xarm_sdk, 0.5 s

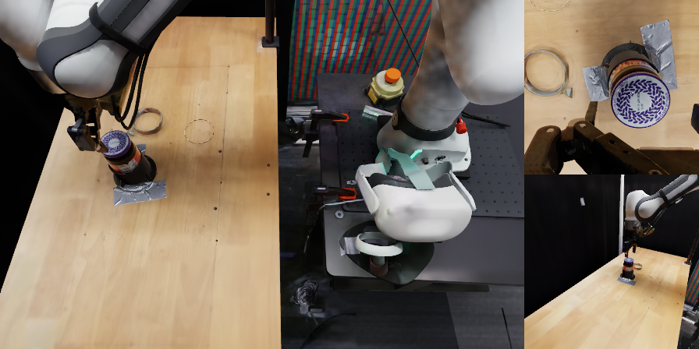R 661 106 172, -1 0 -100, 1 100 0, 88. Camera 320 480 745, 3 -46 -89, -100 -7 0
arm.set_servo_cartesian([660.6, 106.4, 171.7, -179.9, -0.5, 179.5])
arm.set_gripper_position(845)

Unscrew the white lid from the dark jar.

arm.set_servo_cartesian([664.7, 108.8, 142.1, -179.9, -0.3, 179.5])
arm.set_gripper_position(849)
